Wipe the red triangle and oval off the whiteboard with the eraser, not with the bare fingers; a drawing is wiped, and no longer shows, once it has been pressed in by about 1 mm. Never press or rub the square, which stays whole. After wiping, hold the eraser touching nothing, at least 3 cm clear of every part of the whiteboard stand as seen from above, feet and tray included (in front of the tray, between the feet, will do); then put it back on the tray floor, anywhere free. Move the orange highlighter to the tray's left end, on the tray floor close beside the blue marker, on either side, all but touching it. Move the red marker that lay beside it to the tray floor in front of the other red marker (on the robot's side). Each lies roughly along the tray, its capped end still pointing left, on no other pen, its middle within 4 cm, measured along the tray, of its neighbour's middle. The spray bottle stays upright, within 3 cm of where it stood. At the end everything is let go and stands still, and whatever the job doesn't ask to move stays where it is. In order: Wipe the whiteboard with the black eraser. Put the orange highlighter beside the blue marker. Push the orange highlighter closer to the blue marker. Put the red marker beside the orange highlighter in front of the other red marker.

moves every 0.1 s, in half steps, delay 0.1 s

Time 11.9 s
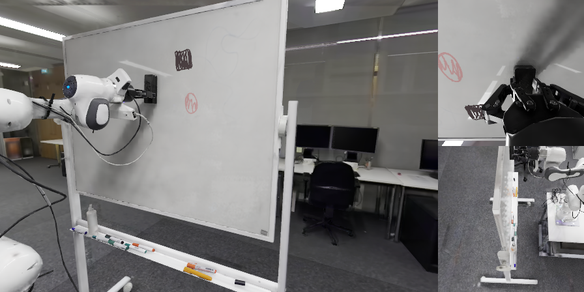C510 R423485500542502591409497542044e350520350

R541496510496496493490
R553498503496498493490
R564500499496500493490
R567506495496500493490
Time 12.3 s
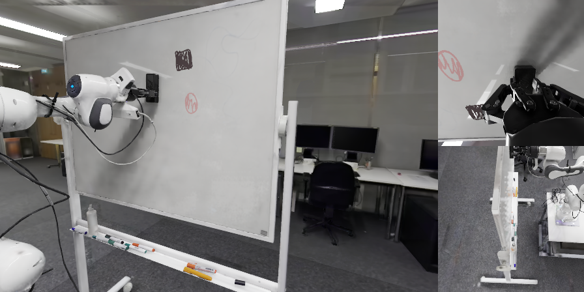C510 R426484499541501591409497541044e354520349

R545510473494500494490
R523514449494500494490
R547532434492500495490
R570550423493498497490
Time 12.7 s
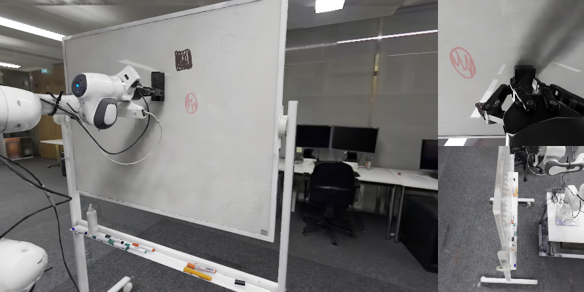C510 R434483494542500591409497542044e358521347

R603570415493496497490
R620582416493492497490
R615582428495490496490
R607578440495488496490
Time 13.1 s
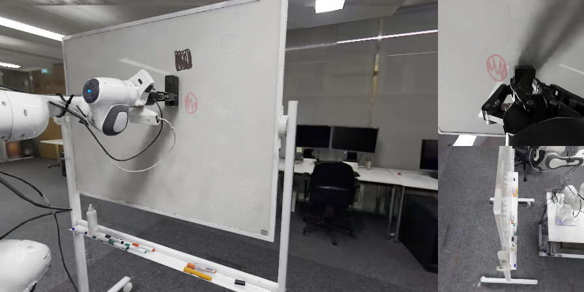C510 R454490482546501589411498546044e366524340

R569560479496488498490
R539542514498488497490
R513524537497488495490
R504512545497490495490
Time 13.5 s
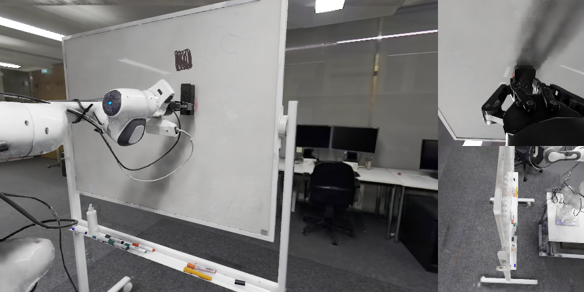C510 R468498476544502590410497544044e378529335

R507506543497492495490
R512506539497496495490
R524506525497496495490
R537506515497498495490
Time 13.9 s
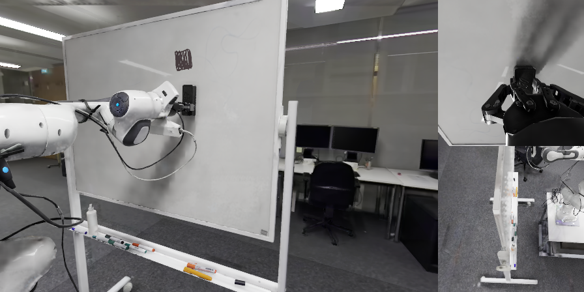C510 R469498479542502591409497542044e382529336

R529506490497498495490
R518510468494498494490
R481514441494496494490
R447516415492494495490
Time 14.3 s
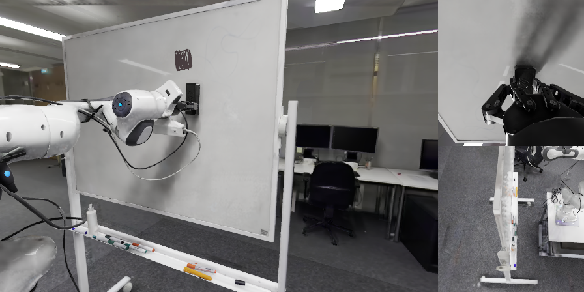C510 R474497476544500590410497544044e383530334

R402518388493492497490
R369522368495490499490
R363526377495490499490
R369532392495490499490
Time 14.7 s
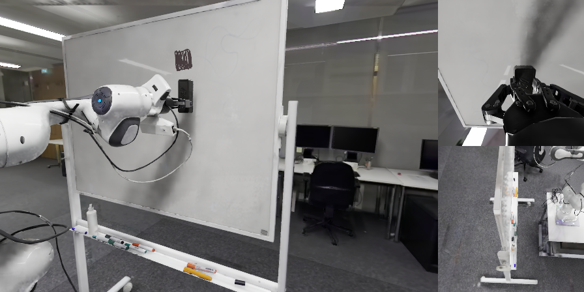C510 R466495460545500589411499545044e373535324

R401534433495490499490
R432536469496490500490
R457534495496490500490
R470530509496492500490
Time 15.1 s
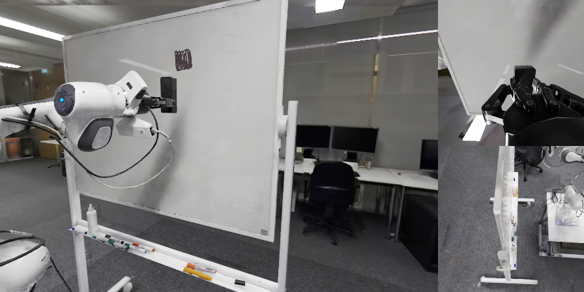C510 R455495447544500590410499544044e361542314

R475526513496492500490
R477522512496494500490
R479518508496494500490
R486510504
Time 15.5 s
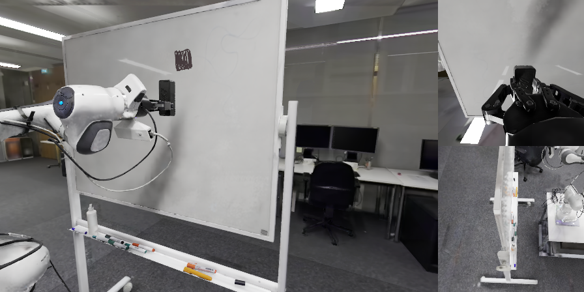C510 R453498449543501590410500543044e361543313

R491502501
R495498499
hold
hold
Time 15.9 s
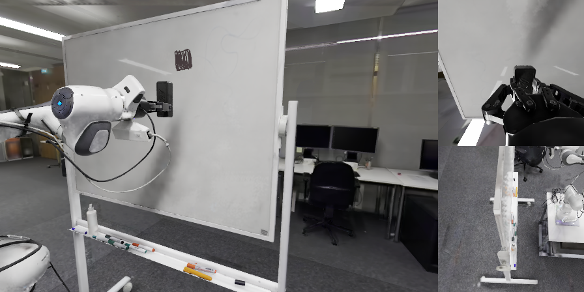C510 R451499449541502591409500541044e361545311

R504500502
R504502502
R505502501
R505502501
R505500501
R505500501
R505500501
R500526504492502507490
R495552508484504516490
R488596512471510529490
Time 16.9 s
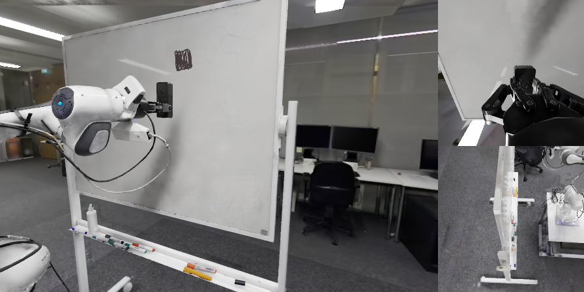C510 R451501449540504592408499540044e360545312

R484628512460516538490
R479648512451520543490
R482658513448522545490
R484662516449522547490
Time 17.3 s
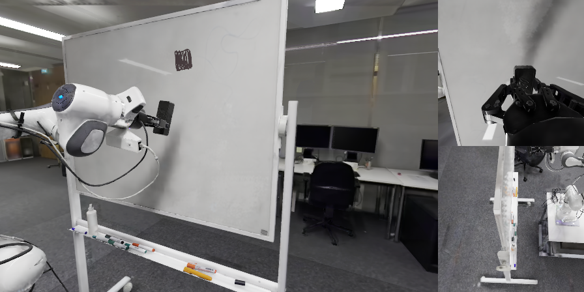C510 R447518452540529587411491544044e351541315

R485664518450522549490
R485666521453524549490
R483668522455528550490
R483672522459534548490
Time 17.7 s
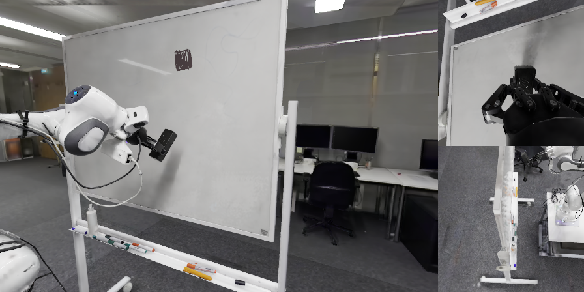C510 R444544454536560572419482556044e342535325

R481676523462538549490
R480680521466542548490
R480682521470546546490
R480682521476552545490
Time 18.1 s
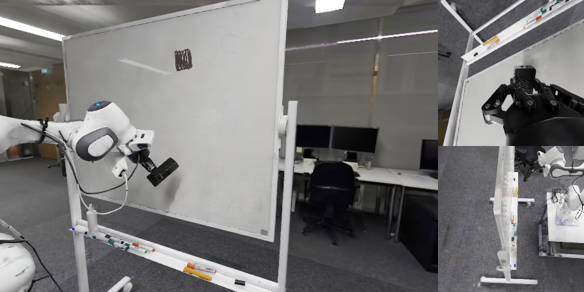C510 R440570458529580552436476573044e340528337

R481680523479556543490
R481676523484560540490
R483670526489562537490
R484668528493564535490
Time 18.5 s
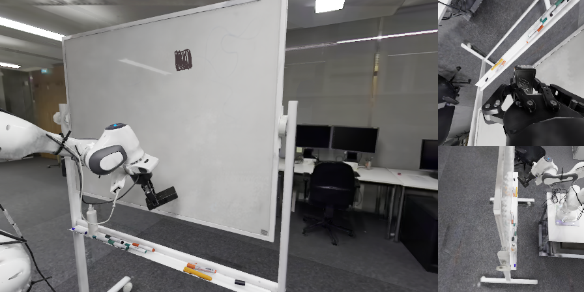C510 R436597460522592534463476590044e342522351

R486668527494566532490
R487668529495568531490
R488670531495568531490
R493674542495566531490
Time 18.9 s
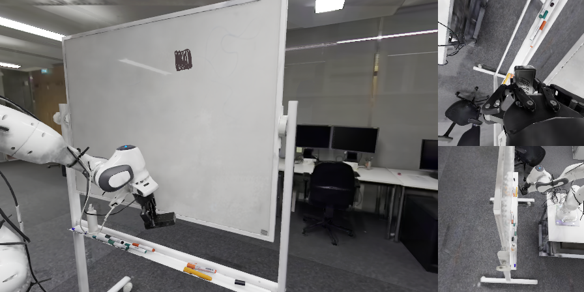C510 R432622463516596523497477597044e349518366

R500678551496564528490
R518672576497554523490
R535666598501544518490
R544648600503532512490
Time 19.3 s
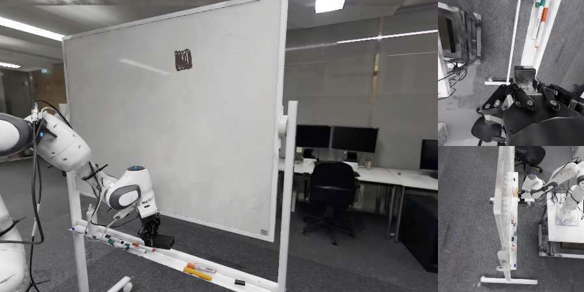C510 R431646469510598516528482594044e363518384

R546634592502522508490
R538618571501514506490
R530602554502510503490
R521574539504508502490
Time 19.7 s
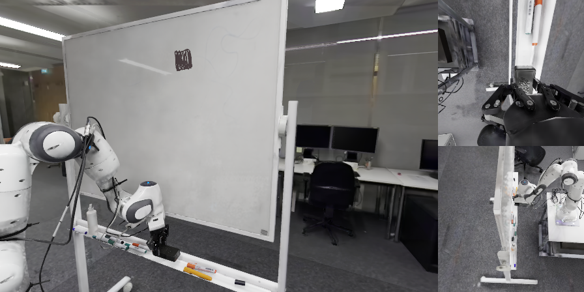C510 R435666480507599515538484591044e380524401

R515550526503506501490
R513530518
R513518513
R512514512
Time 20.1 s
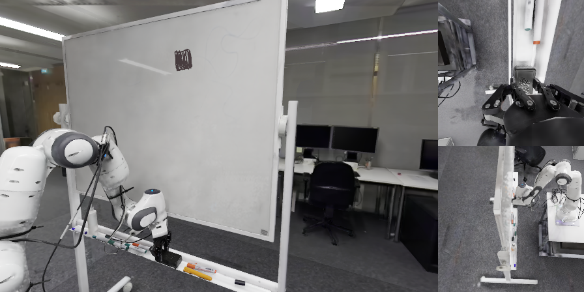C510 R437674483506599515539484591044e387529408

R511516510
R508514509
R507510508
R507506508
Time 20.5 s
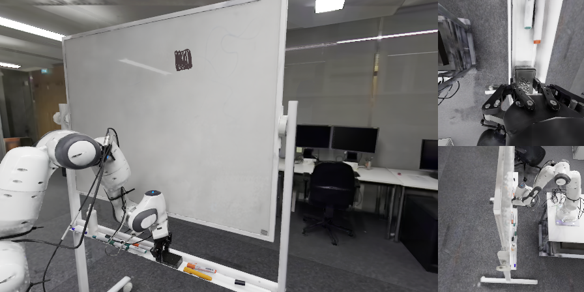C510 R437676483506599515539484591044e388530409

R509502507
R509502507
R508502505
R505504504502502499514
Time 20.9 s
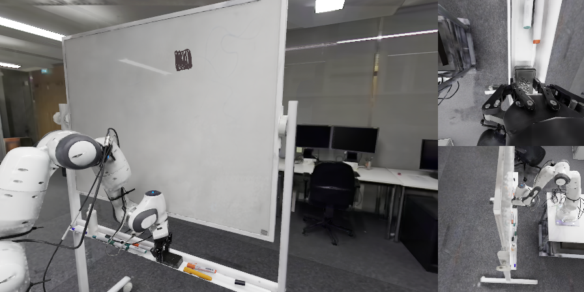C510 R437676484507599515539484590044e388531409

R504504502502502499509
R501502502500502500509
R501502502500500500505
hold
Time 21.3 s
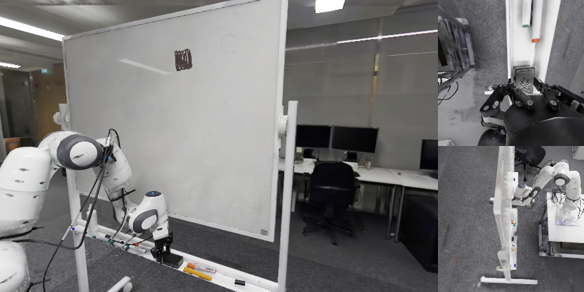C510 R438677484507599515540483590054e388531410

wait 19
R498486497
R497474495
R496452489
R494436483
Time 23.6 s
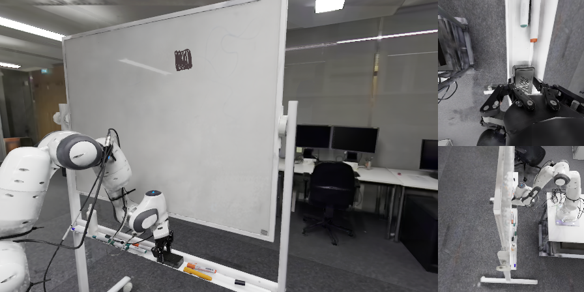C510 R438675485508598516540482590054e388530409

R522432459
R551436437498502504500
R591460415496502505500
R619482403494502506500
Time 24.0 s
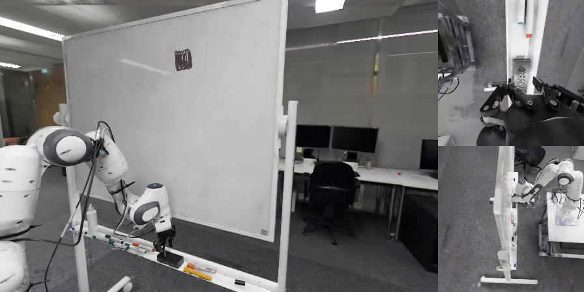C510 R444666481508598515539483590054e385527404

R634500401492502507471
R641510408493502509471
R641516420495502508473
R640522430496502509483
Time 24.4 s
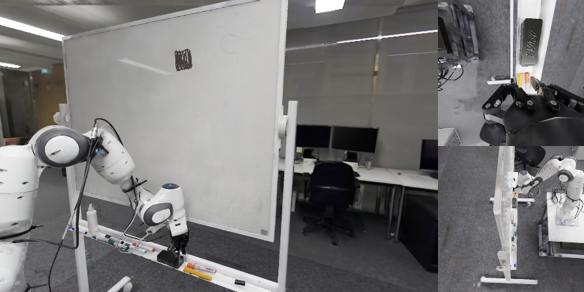C510 R463663464508599512540486591038e389526399

R615524447498502508491
R594524462498500508500
R556522485500500507500
R529520501
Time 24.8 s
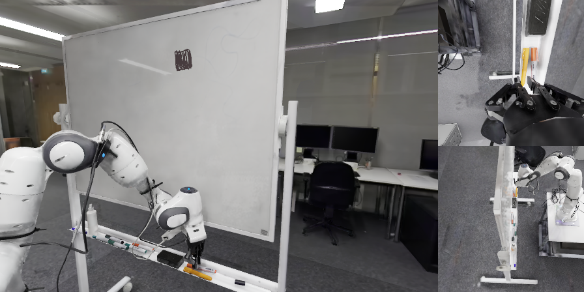C510 R480664454506599509540489591024e396529398

R511518510
R503514510
R502514508
R501512509
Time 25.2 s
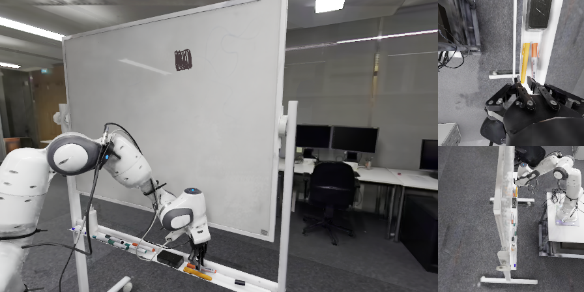C510 R483664454506599509540489591024e398531399

R501512506
R501510506
R500506504
hold
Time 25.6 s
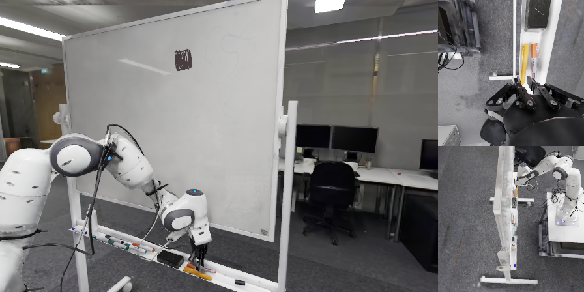C510 R483666454504599509540490591024e399532399

hold
hold
R499496498
R498496497
R498496497
R498496497
R498498497
R498498497
R498498497
R499498498
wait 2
R502514508500504500500
R508532516499508498500
R510546520499510498500
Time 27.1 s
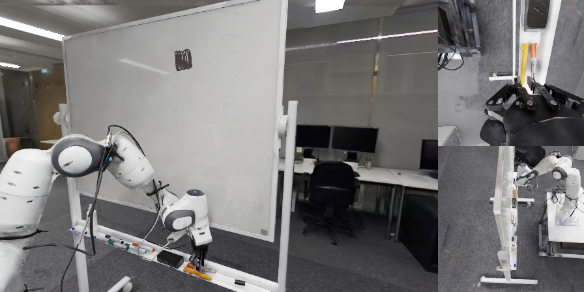C510 R483666455504599510541490591024e400532400

R512558521499510498500
R517556520501508497500
R519552519501506497500
R519544516500506496500
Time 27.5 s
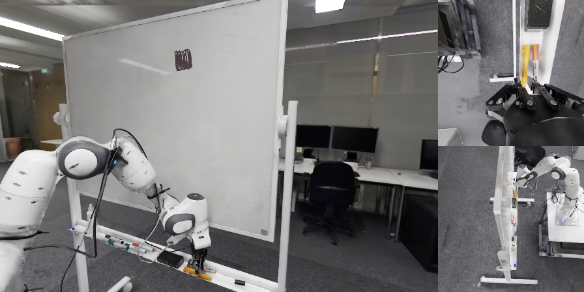C510 R482672456502600509543491590024e402534401

R519538516500504496500
R518532517501504495500
R518528517501504495500
R518526517501504495500
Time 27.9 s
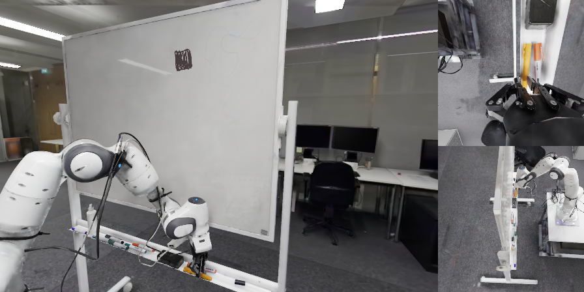C510 R483675456502600509543491590024e404537403

R518526517500504496500
R516522516500504496493
R515520514500504496493
R514518512500504496494
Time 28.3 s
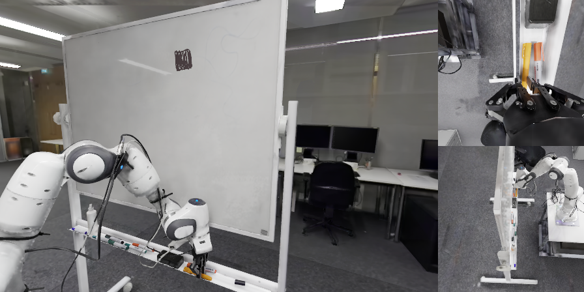C510 R483676457503600509543491590020e405537403

R512518509500504496500
R512518509500504496500
R512516509
R510512505
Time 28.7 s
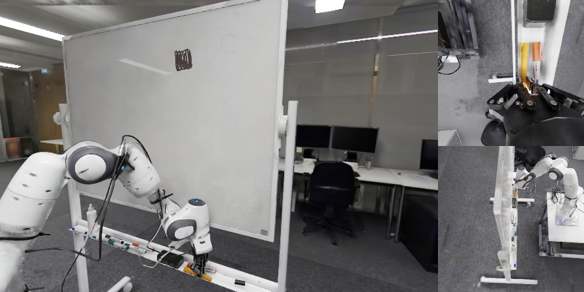C510 R484677458503599510544490589017e406538404

R508510502
R505504497
R501500495
R500496493
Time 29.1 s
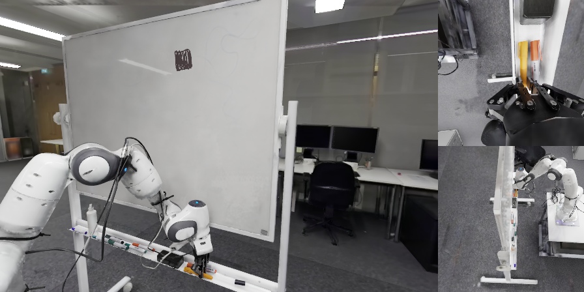C510 R485679459505599509544489589017e407540406

R499496494
R497496495
R497496495
R497496495
R497496495
R497496495500500500482
R497496495500500500482
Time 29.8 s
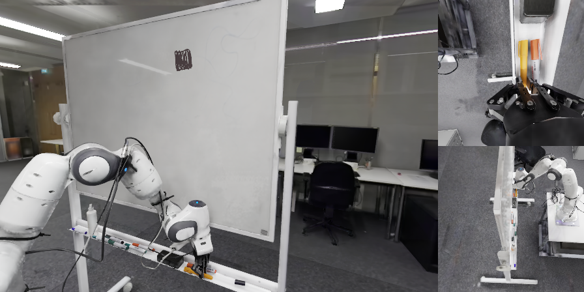C510 R485679459505599509544489589016e407540406

R495496496501500502484
R495496499501500502486
R493496500501500502486
R493496500501500502486
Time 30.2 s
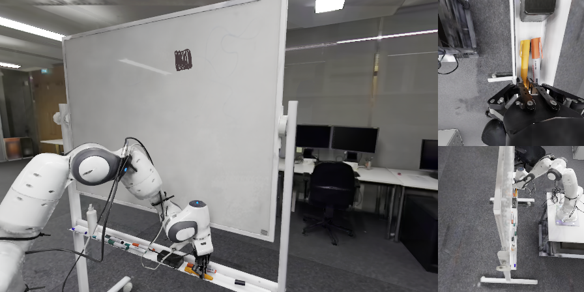C510 R486679458505599509544490589014e407540406

R493496500
R493496500
R494498501
R496498500
hold
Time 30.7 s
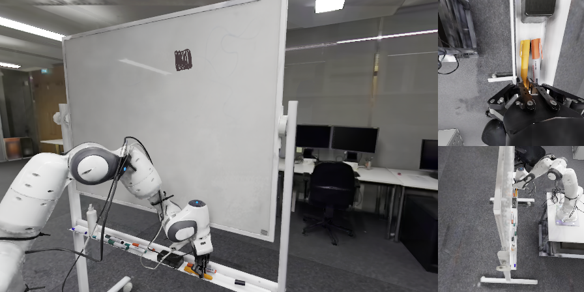C510 R485679458505599509544490589014e406539405

hold
hold
hold
R498490501
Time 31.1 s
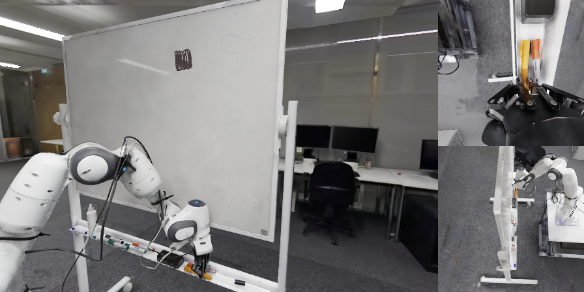C510 R485678458505599509545490589014e406539405

R497478499
R491452501
R485430502
R443426518
R400434535499498498490
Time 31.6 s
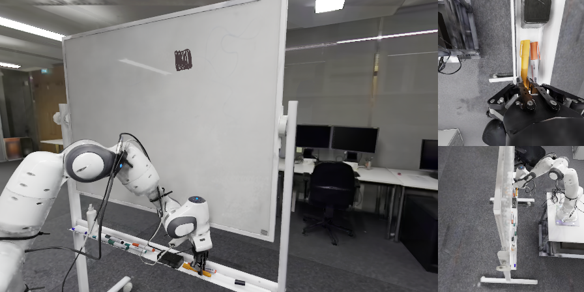C510 R483673458504600509544490589014e403536404

R354456553
R328476564496498500490
R319488564
R324492561495500496490
